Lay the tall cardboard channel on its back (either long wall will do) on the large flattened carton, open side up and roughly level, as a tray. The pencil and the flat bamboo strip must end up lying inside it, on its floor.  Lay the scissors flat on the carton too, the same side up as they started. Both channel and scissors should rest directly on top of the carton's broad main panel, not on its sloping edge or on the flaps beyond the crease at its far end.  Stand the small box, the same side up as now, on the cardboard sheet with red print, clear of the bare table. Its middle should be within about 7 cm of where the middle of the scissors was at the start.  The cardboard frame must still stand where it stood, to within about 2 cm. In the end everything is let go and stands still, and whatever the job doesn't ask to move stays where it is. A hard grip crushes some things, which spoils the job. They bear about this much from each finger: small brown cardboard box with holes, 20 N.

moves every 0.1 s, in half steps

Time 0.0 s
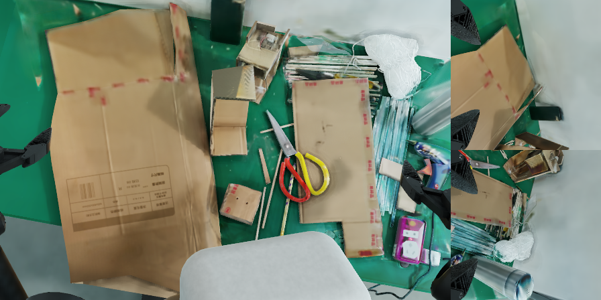C577 R601726300484560578598503518092e579715184 L413726320541559570587498451092e425714208

L500504504500502504500e500500500
L505512516501504518500e498498498
L512524531505510536500e496496494
L534528544510518549500e493494489
L556526552515524559500e491494487
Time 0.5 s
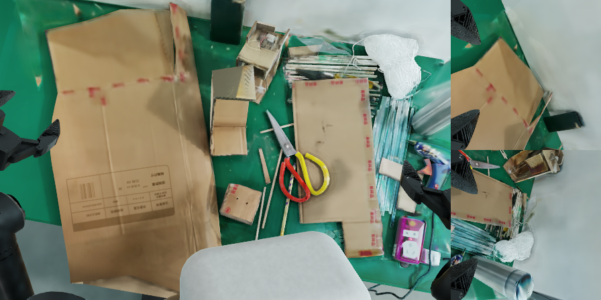C577 R601726300484560578598503518092e579715184 L415730328527564572580527446092e424713207

L591518555521534563500e489492485
L630508550529544562500e489492483
L671500535535552557500e490490479
L710494512538558549500e490490477
L733490482541562537500e490490477
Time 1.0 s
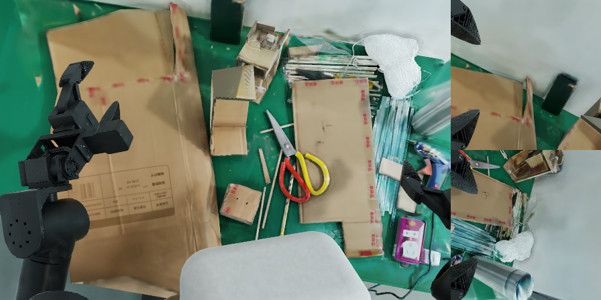C577 R601726300484560578598503518092e579715184 L453728338526551582527577443092e421711202

L741490447538564525500e490488475
L726490420533560517500e492488477
L694488411527552510500e492490481
L648490416518540503500e495492484
L588494443510524499500e495494490
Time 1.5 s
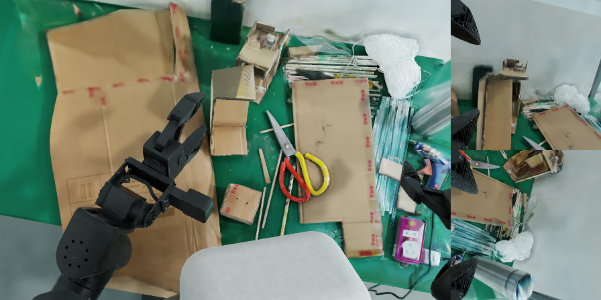C577 R601726300484560578598503518092e579715184 L500724321556535575496592461092e420709198

L536500473504510500500e498496494
L508500493
hold
hold
hold
L508506505500500500476
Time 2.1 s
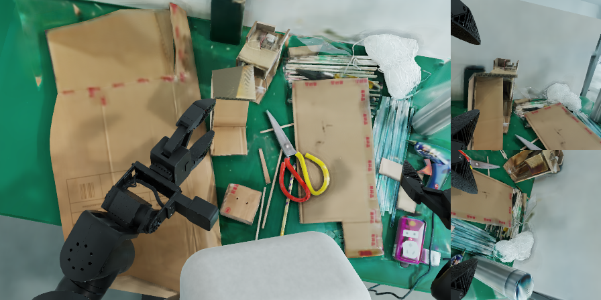C577 R601726300484560578598503518092e579715184 L502724319558534574495592462091e420709198

L517510515500500500476
L517510517500502500480
L516508519500502500469
L518510521500500500477
L520510519500500498483
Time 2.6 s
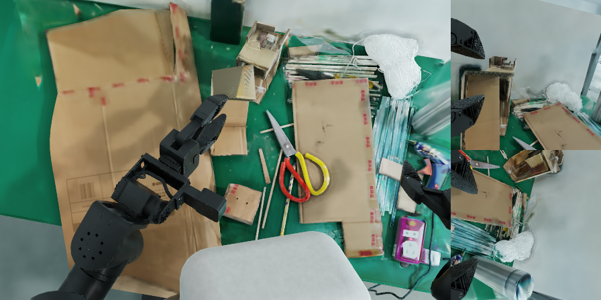C577 R601726300484560578598503518092e579715184 L506727323558534574494592462052e423712202

L518510519500502498487
L518508521500500500491
L513504517500500500494
L515506517500500498493
L516510523500500500495
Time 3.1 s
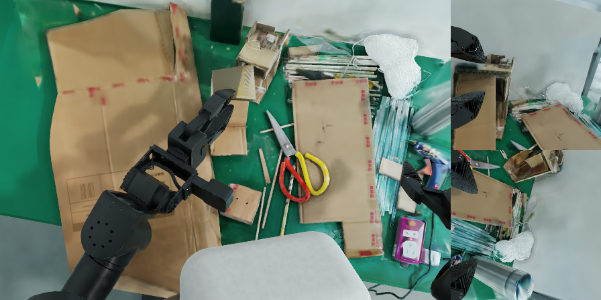C577 R601726300484560578598503518092e579715184 L510729328559534574494592462040e426714206

L515506517
L515504515500500500494
L518508519500500500495
L513506517
L505502508500500500482
